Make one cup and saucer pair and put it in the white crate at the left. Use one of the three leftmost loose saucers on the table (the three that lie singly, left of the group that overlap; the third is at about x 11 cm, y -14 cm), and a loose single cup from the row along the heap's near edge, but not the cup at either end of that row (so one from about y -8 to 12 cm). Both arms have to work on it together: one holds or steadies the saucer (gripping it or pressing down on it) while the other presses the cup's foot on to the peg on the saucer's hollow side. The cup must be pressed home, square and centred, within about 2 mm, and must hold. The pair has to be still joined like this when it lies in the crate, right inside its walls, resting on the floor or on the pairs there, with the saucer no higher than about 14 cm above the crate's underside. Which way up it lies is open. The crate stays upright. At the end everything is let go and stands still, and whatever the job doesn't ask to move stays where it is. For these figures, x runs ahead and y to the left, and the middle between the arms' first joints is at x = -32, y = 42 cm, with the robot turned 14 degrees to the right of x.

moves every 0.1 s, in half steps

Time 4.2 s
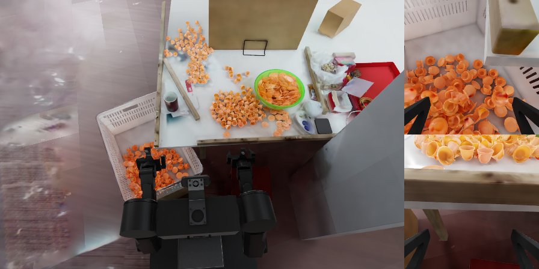C562 R543785378495535593600498506099e561793261 L427789370494565576600499508099e421795265

L511468479488510501460
L518436457476518503460
L520392461484522505461
L522386463488524505481
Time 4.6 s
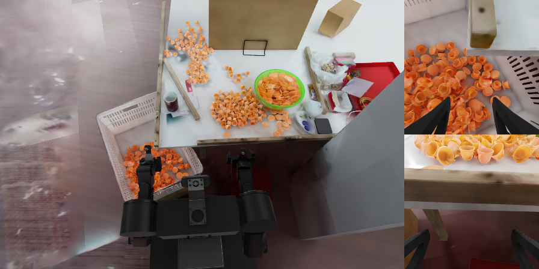C562 R543785378495535593600498506099e561793261 L432779363504576565600494501048e408789276

L532406456477534517500
L551414443465536516500e263084845
L555436445457528516500e385100836
L533458448453516523500e458126796
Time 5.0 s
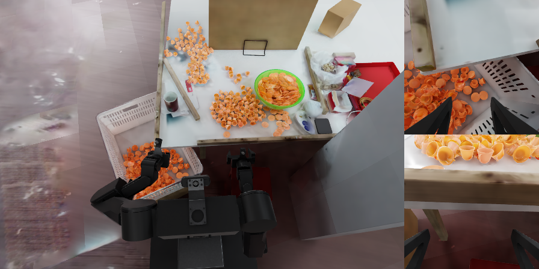C562 R543785378495535593600498506099e561793261 L449766363521577560597491478046e377757313

L508470458454506532500e505164745
L507480482462502534500e545226697
L516482509474500531500e570296650
L540480532491502522500e582380605
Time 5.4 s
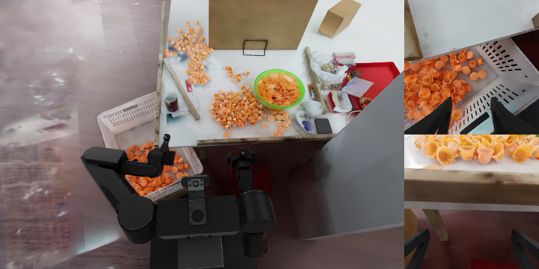C562 R543785378495535593600498506099e561793261 L455762361512590542597499475046e382721344

L568488540498506508500
L566506536492504504500
L562500541494502504500
L566492546496502502500
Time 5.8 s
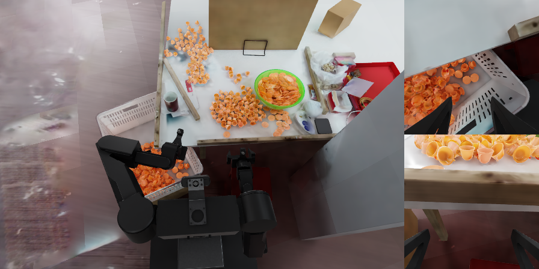C562 R543785378495535593600498506099e561793261 L467764366510593536596501471046e396717355

L567486548498502500500
L566490544496502500500e558476531
L566490544496502500500e560472529
L567480552502502500500
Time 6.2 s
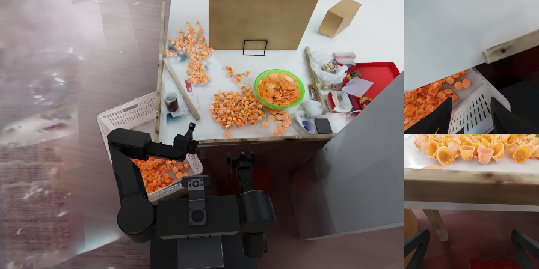C562 R543785378495535593600498506099e561793261 L480763373510594531595501467046e408714361

L566490546496500502500
L566494544494500502500
L566490546496500502500
L566488546496500500500e559472517
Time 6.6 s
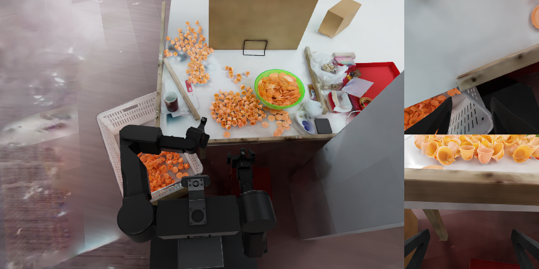C562 R543785378495535593600498506099e561793261 L493763379509596526593501464046e419712364

L566490544494500500500e561466515
L565484552500500502500
L562492543496500502500
L564496542494500502500
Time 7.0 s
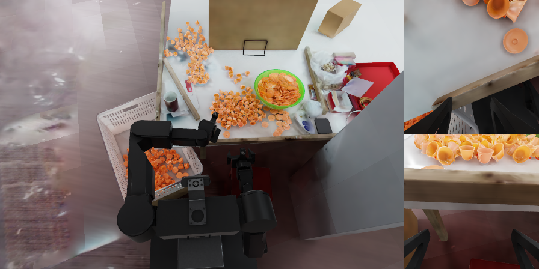C562 R543785378495535593600498506099e561793261 L506763386509597522592501461046e431708367

L564496542494500502500e566472506
L554494539496498500500e560466503
L548494543502500502500
L542508534496500502500
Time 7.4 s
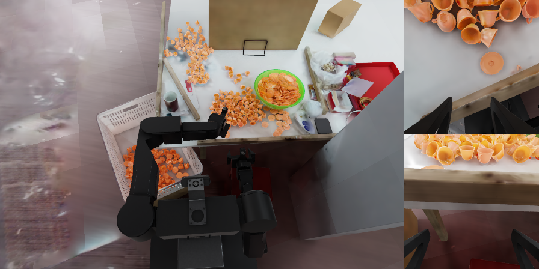C562 R543785378495535593600498506099e561793261 L517762392509598519591499459046e442704367

L541512528
L527510516496498502500
L519514511e530486498
L517516511e528486498
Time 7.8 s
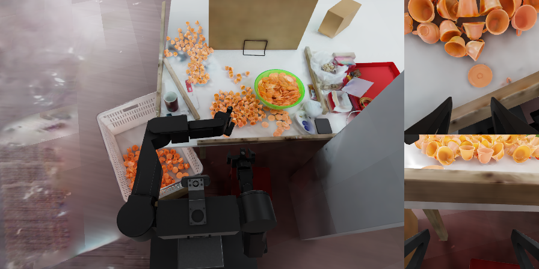C562 R543785378495535593600498506099e561793261 L523766394509598515591498459046e449704367

L517506517502500504500
L517498515
L515500513
L514502509500500500500
